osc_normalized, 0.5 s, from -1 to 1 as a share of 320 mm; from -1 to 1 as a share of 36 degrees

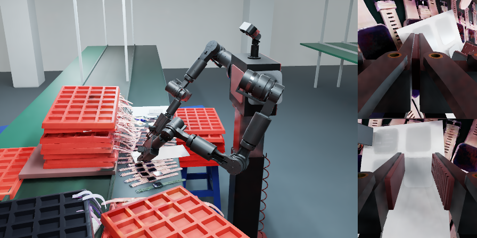R 515 33 46, 59 17 -79, 28 -96 0, 31. L 540 118 33, 36 -67 -65, -19 -73 66, 0. Camera 510 1776 855, -10 -93 -34, -99 10 0

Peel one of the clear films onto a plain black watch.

[-0.003, -0.001, 0.051, 0.000, 0.000, 0.000, 0.36, 0.000, 0.000, 0.000, 0.000, 0.000, 0.000, 1.00]
